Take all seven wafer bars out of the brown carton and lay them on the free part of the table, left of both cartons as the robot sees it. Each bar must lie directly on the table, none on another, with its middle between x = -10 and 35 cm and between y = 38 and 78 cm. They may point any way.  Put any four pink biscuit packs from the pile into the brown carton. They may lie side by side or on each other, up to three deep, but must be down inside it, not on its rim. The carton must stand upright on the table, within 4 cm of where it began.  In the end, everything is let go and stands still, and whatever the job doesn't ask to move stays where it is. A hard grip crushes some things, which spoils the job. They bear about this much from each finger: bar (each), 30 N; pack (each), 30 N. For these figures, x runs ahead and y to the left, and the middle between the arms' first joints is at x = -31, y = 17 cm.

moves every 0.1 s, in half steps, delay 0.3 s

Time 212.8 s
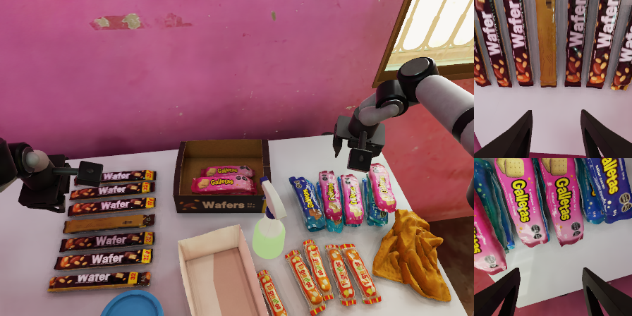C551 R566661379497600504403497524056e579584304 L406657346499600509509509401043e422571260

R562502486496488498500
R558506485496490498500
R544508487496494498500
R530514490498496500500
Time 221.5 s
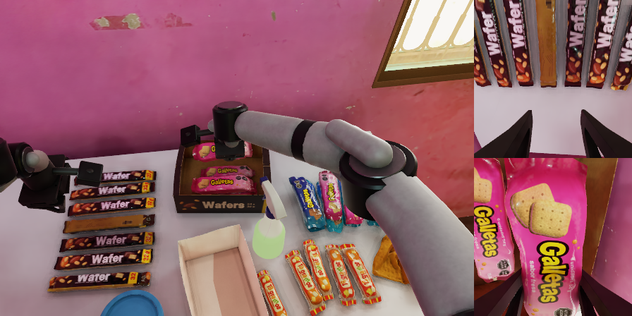C551 R492669390498595530492470595045e541589310 L406657346499600509509509401043e422571260

R499526508
R493522505
R495516507
R497514508
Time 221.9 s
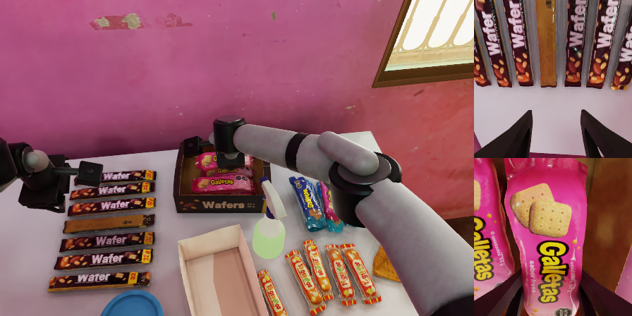C551 R493678391499596530494470595045e539595311 L406657346499600509509509401043e422571260

R497510508
R497510508
R497510508
R497510508
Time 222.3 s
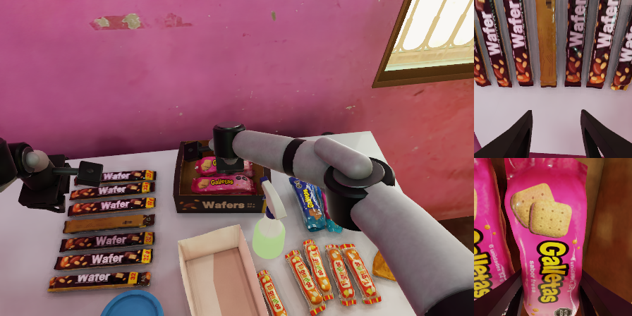C551 R493682391499595530494470595045e538598311 L406657346499600509509509401043e422571260

R497508506
R498504504
R498502504
R498502504
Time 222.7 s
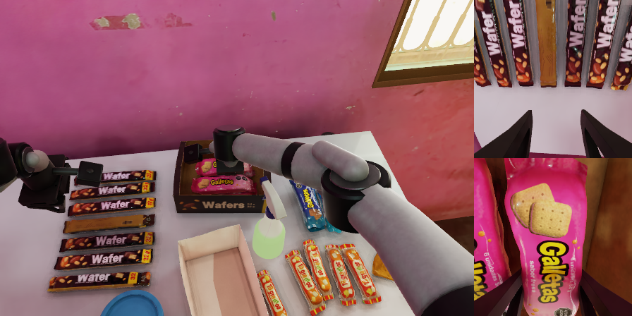C551 R492684391499595530494470595045e537599311 L406657346499600509509509401043e422571260

R498502504
R498502504
hold
R498498502500500500514
R498498500500500500511
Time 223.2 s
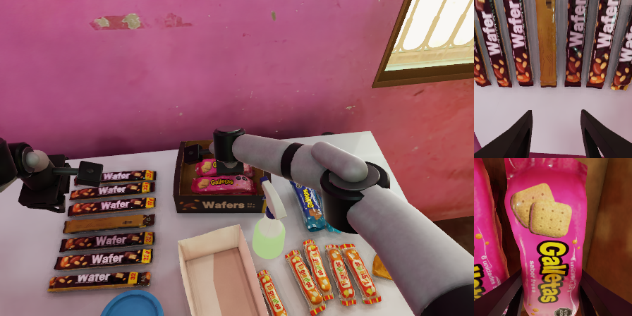C551 R492685391499595531494469595045e537600311 L406657346499600509509509401043e422571260

R498496498500500500507
hold
R501476494
R502456488
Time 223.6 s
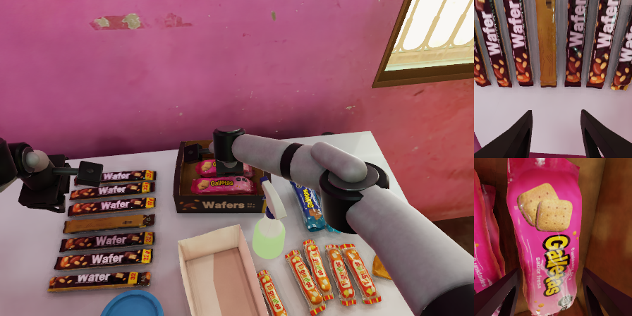C551 R492684392499595531494469595055e537599311 L406657346499600509509509401043e422571260

R503418480
R513394477
R517384476
R517384476
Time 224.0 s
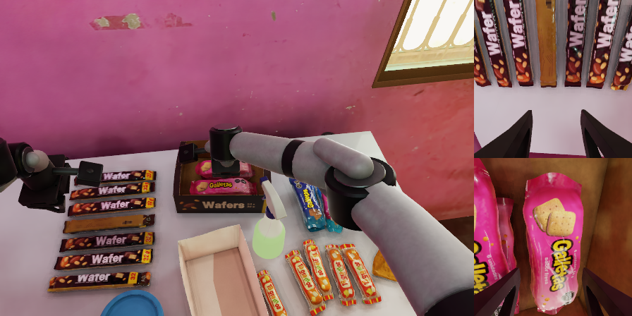C551 R489679388497595530493470595055e539596311 L406657346499600509509509401043e422571260

R514434484
R512474498
R508504497
R507504495
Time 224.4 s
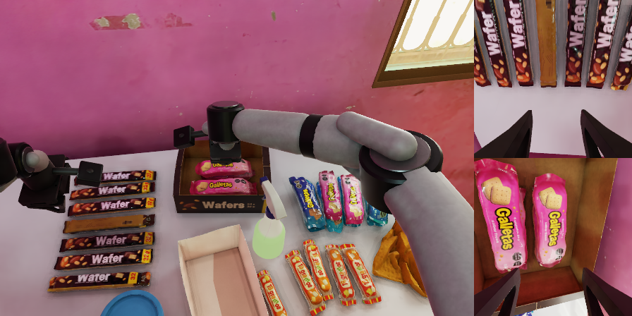C551 R490659383497595532493468594055e546583309 L406657346499600509509509401043e422571260

R506502497
R506502499
R504500499
hold
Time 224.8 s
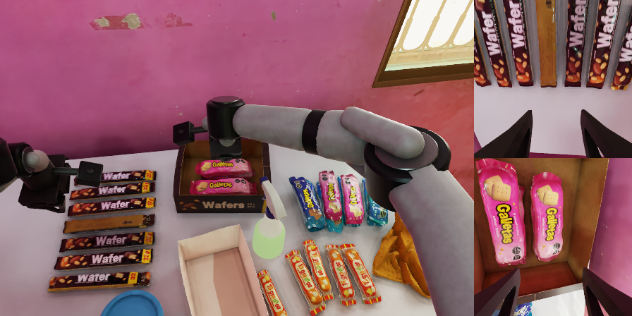C551 R490657383497595532493468594055e546581308 L406657346499600509509509401043e422571260

hold
hold
hold
hold
